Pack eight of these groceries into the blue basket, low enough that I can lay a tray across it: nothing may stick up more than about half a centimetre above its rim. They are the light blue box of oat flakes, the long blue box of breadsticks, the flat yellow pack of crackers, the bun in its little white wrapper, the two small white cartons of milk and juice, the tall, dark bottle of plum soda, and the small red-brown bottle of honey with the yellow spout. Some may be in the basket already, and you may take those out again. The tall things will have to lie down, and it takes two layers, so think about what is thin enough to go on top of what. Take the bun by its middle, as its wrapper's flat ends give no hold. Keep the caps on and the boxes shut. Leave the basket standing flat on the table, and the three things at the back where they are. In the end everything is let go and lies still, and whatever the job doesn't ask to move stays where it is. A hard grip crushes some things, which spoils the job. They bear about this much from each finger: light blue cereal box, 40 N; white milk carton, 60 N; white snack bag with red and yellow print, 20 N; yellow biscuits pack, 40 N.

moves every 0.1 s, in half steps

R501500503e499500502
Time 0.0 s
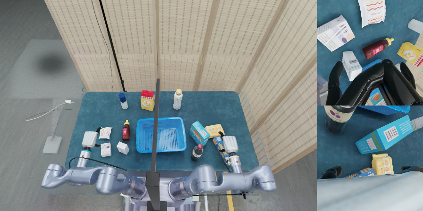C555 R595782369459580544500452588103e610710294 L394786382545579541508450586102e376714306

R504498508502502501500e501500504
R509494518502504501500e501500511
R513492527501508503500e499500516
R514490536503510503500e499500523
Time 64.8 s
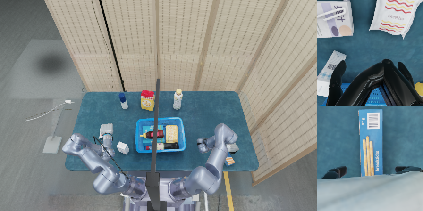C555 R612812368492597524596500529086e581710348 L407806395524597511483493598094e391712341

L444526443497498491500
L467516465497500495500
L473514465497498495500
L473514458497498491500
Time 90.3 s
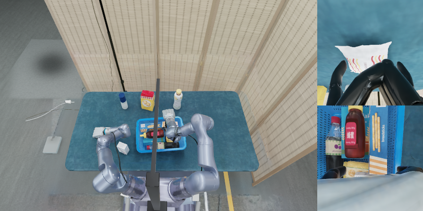C555 R506786411469595494489502599090e549690355 L387823407508586551401501515092e418738351

R557494486503498505500 L502518507499500502500
R579492489503498505500 L504522508
R547492496 L505514506
R547496491503498503500 L503504503502500501493
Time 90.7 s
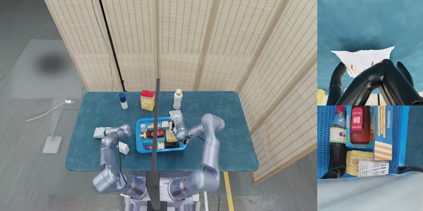C555 R518785408465593495486500599090e562689353 L388826408507586551401500515092e423741351

R557496484506498506500 L501500503500500500493
R578496484507502504500 L499500502500500500487
R547496489 L499500502500500500487
R545496489506500502500 L502500501500500500487
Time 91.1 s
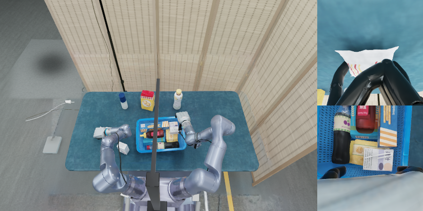C555 R529784405462592499486496599090e573690349 L388826408507586551401499515076e423741351

R556496480509500505500 L502500501500500500487
R576498477510502503500 L500500500500500500487
R546496487 L500500500500500500487
R545496484506502502500 L500500500500500500487
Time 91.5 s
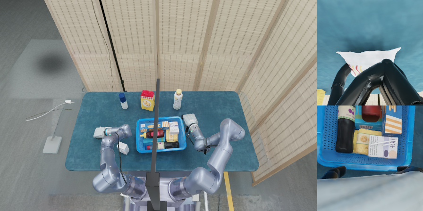C555 R540784401460592503486490599090e583691343 L388826408507586551401499515066e423741351

R553494477509502505500 L500500500500500500493
R574498471510504503500 L500500500500500500493
R545498483508502502500 L500500500500500500493
R544498480508502500500
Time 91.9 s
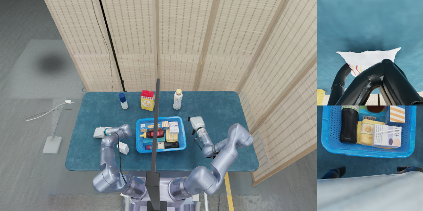C555 R550783396458590509487484598090e591693337 L388826408507586551401499515066e423741351

R553494472510502503500
R569498465510504501500
R544496480508502500500
R541496477508504500500
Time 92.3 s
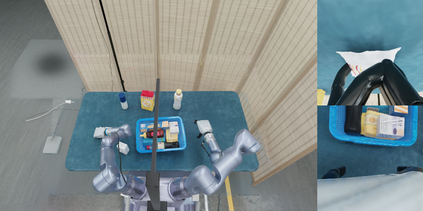C555 R560783391457589515489478597090e597695329 L388826408507586551401499515066e423741351

R553492470512504502500
R568498462512506502500e536518446
R541498475508504500500
R539498474508504500500
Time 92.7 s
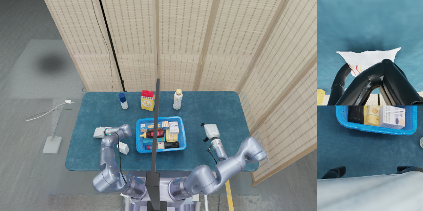C555 R570782385456587523492471595090e603698321 L388826408507586551401499515066e423741351

R550494467512504502500
R565500457513506500500
R537498474508504500500
R535500475508504500500 L500486500
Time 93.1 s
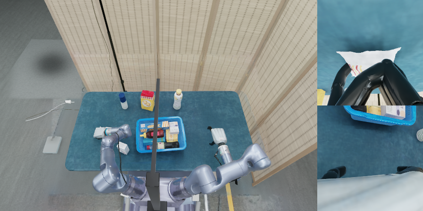C555 R580782379457585531495464593090e606702314 L388826408507586551401500515066e423741351

R542498471512504502500 L500474500
R550502467511506499500 L496470501
R537500474509504499500 L496476499
R521500486 L498486499
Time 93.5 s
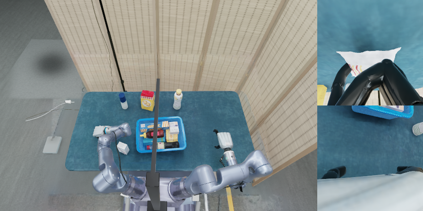C555 R588782374458583537497458591090e608706309 L388822409507586551401499515066e419738352

R516500488504502501500 L496486499
R518500489506502502500 L499482497
R519502487 L498480499
R514500490504502501500 L498486499
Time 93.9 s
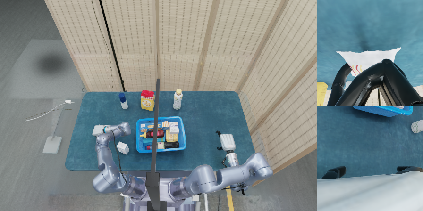C555 R592782371458582540499455589090e608708307 L388818408507586551401499515066e417735352

R513500491 L498488499
R513500491504502501500 L498488499
R513500491 L498488499
R511500493504502499500 L498488499
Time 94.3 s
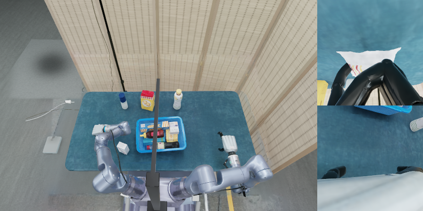C555 R594782370459580543500453588090e609709305 L388816409507586551401499515066e416734352

R508500496 L498492499
R503500497 L496496499
hold
hold
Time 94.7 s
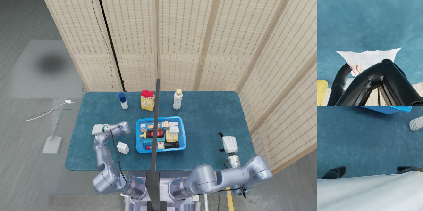C555 R595783369459580543500452588090e609710304 L388815409507586551401499515066e416733352

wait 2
L511502504503510505490
L523504507507520511490
L533508508509528513490
L536508507508532515490
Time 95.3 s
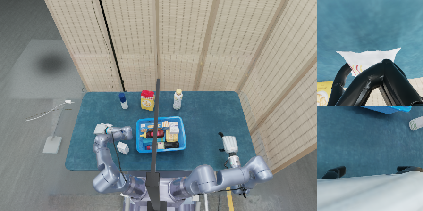C555 R595782369459580544500452588090e609710304 L393816410509583555405491529066e415735351

L536504507508536515490
L534500504509536513490
L530496503509536513490
L533494502509536513490
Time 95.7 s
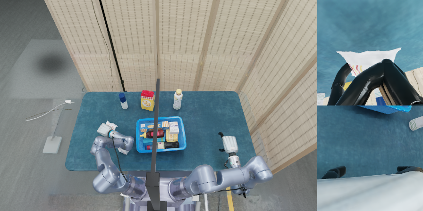C555 R595782369459580544500452588090e609710304 L399816411515581557415482549066e413737349

L532490499509536513490
L530488497507538511490
L528484496505538510490
L528482496505536510490
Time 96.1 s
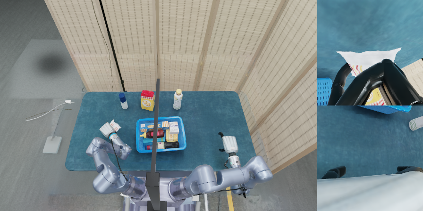C555 R595782369459580544500452588090e609710304 L407813411525579556434472570066e409737347

L530480497507538511490
L529478494505538510490
L528476492504538508490
L530474492504538508490
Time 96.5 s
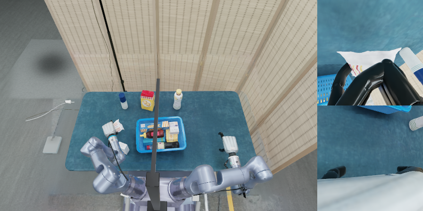C555 R595782369459580544500452588090e609710304 L413808410535579550457466584066e405733347

L532474491503538509490
L535474490504538508490
L535474490502538507490e476470495
L535474488502538507490
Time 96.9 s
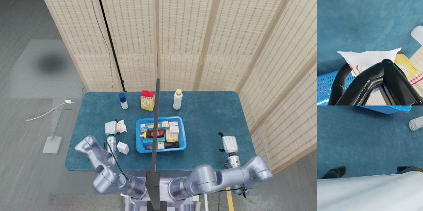C555 R595782369459580544500452588090e609710304 L420803408544580541483462591066e401727347

L536474486502538507490
L536474486500538508490
L540474487500540508490
L541474488500540508490
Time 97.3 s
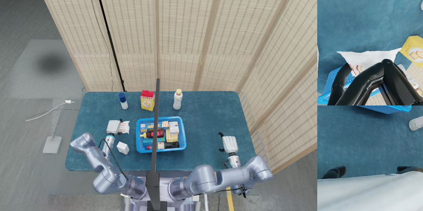C555 R595782369459580544500452588090e609710304 L428797405549582529511461592066e399719347

L542478486498538508490
L542476486498538508490
L543478484498540508490
L543480484500540508490
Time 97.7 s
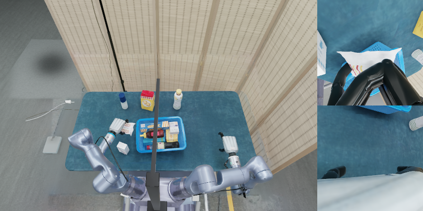C555 R595782369459580544500452588090e609710304 L437792402551585514537464585066e400710349

L542482486499538510490
L545484484497538510490
L545486484497540510490
L543490484496540511490
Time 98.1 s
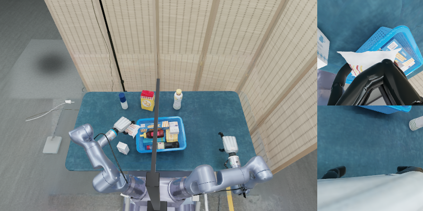C555 R595782369459580544500452588091e609710304 L445789399549587500558467574066e403704352

L543492484496538511490
L543494482496538511490
L541498481496538511490
L541502481496538511490
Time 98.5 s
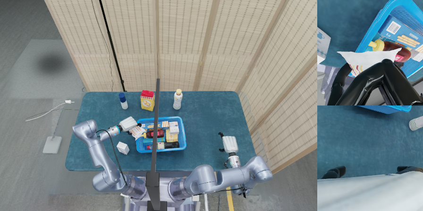C555 R595782369459580544500452588091e609710304 L455788395539590484580475554066e410698355

L540506479496538513490
L541510477496538513490
L539516474496538513490
L537522474496536513490
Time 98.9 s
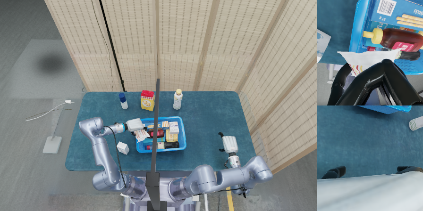C555 R595782369459580544500452588091e609710304 L463790390526592472593484532066e418696358

L536528471493536515490
L534530471493536517490
L528536469495538517490
L525542468495536517490e541520510
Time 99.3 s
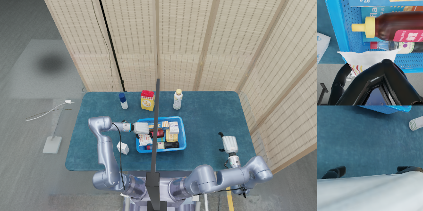C555 R595782369459580544500452588091e609710304 L470796384507593463600496508066e427699361

L519548472495528515490
L515550479498522512490
L508550488498512506490
L502550494
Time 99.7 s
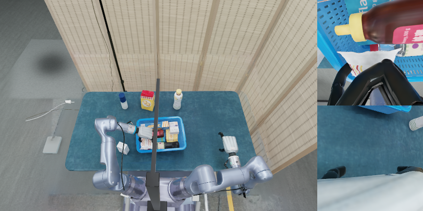C555 R595782369459580544500452588091e609710304 L472806381496592461600502495066e431706362

L499542497
L501532498
L499516502500500500522
L497506501499500502522
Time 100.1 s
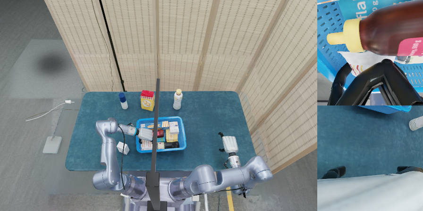C555 R595782369459580544500452588091e609710304 L473811380497592461600501495070e431711362

L498502499501500503509
L496504501501500503505
L496504501
L496504501
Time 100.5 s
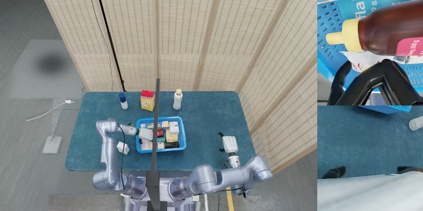C555 R595782369459580544500452588091e609710304 L473810380497592461600502495074e431710362

L496482505
L497458510
L500444513
L505444510
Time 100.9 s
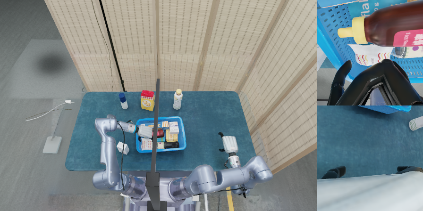C555 R595782369459580544500452588091e609710304 L472803382495592461600503495074e432704362

L505466506
L504488501
L503498497
L503498497
L503498497
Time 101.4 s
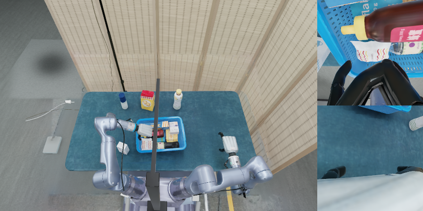C555 R595782369459580544500452588091e609710304 L472800383495592461600503495074e432701362

L503498497
hold
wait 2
L483486501509504497505
L466474502519508493505
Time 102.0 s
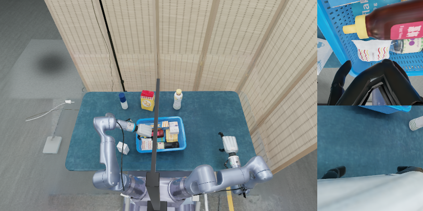C555 R595782369459580544500452588091e609710304 L471798383496594467600501492075e430700361

L448474499526508491507
L437478495531510489506
L434486490530508490507
L434494490530508490506
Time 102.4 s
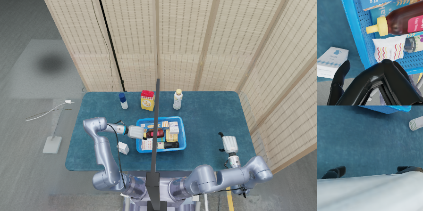C555 R595782369459580544500452588091e609710304 L458794382501600490599497484080e419698359

L435500486530508490507
L435502486534508492506
L440502484534508492506
L441502482533506494505
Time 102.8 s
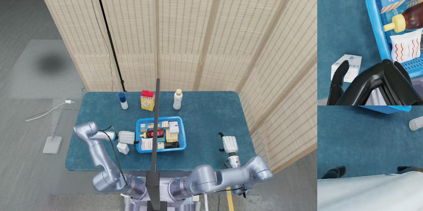C555 R595782369459580544500452588091e609710304 L446794380507598516597497476084e407703354

L443504480533506494506
L444504478533506494506
L449506474533504495505
L458506472530504497500
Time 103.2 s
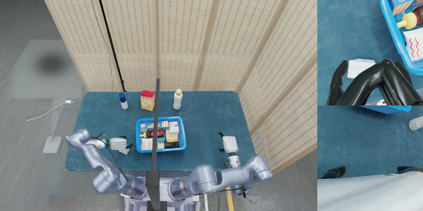C555 R595782369459580544500452588091e609710304 L435795376512590541596501471087e398710347

L474506482520502498500
L482508484518502497500
L482508484520502498500
L481510480515500498500
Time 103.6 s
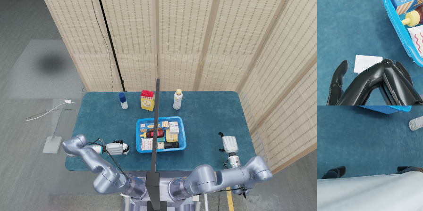C555 R595782369459580544500452588091e609710304 L430796372514583554595504470087e393715343

L486506485513500498500
L494504492506500500500
L496506492506500500500
L494508492510502501500
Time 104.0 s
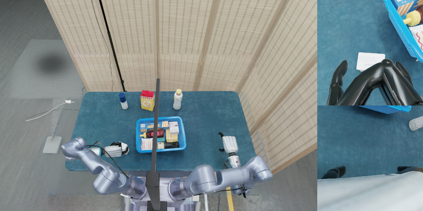C555 R595782369459580544500452588091e609710304 L428797371514579560595506469087e391718340

L491510487511502499500
L493508489509500499500
L495508490506500500500
L499504496
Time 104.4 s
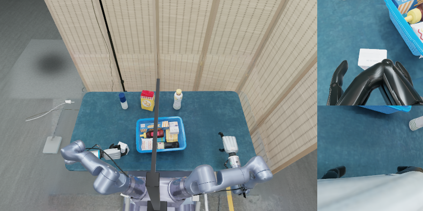C555 R595782369459580544500452588091e609710304 L427798369514575564595508469087e390721337

hold
hold
hold
L503516505
L503530509
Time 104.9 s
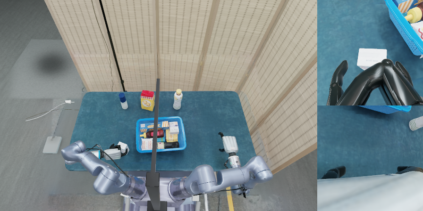C555 R595782369459580544500452588091e609710304 L427800369515575564595508469087e390723337

L505534512
L504534514
L504536514
L506536514
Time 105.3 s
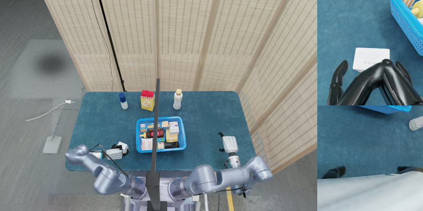C555 R595782369459580544500452588091e609710304 L428807372514576564595508469087e392731335

L504520508503498499460
L501504503503498499460
L500500500500500500460
L500500500500500500460
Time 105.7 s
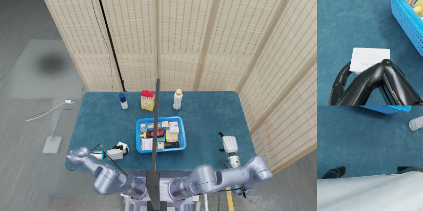C555 R595782369459580544500452588091e609710304 L429809373514575565595508470061e392734334

L500500500500500500460
L500500500500500500460
L500476500
L500454500
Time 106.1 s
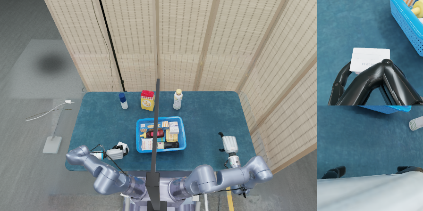C555 R595782369459580544500452588091e609710304 L429806372514575565595508470061e392731335

L499442504
L497444501
L497466501
L499488502
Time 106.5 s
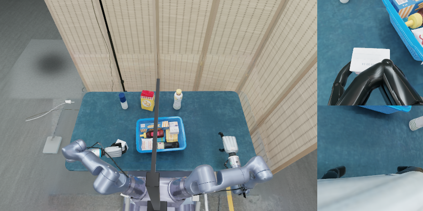C555 R595782369459580544500452588091e609710304 L428798373514575565595508470061e391721339

hold
hold
hold
L498470514499492491490
L496442526496484484490
